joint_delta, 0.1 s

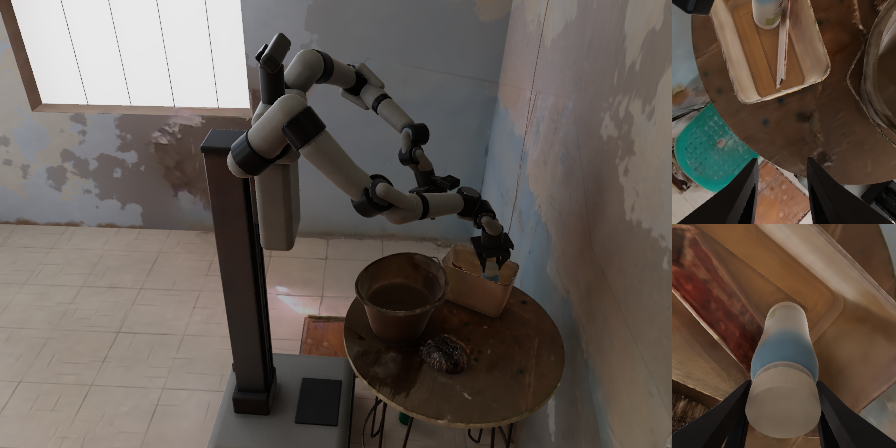R joints -44 6 -49 -58 -40 25 -69, 621 -49 154, 11 2 -99, 98 17 12, 39. L joints -48 51 -63 -114 67 49 11, 470 84 236, 33 -33 -88, -71 -71 0, 30. Torso joints 709. Base. Camera 304 -1325 1150, -7 82 -56, 100 9 0

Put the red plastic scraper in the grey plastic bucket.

R500500500500500500500492 L500500500500500500500499 B500500500
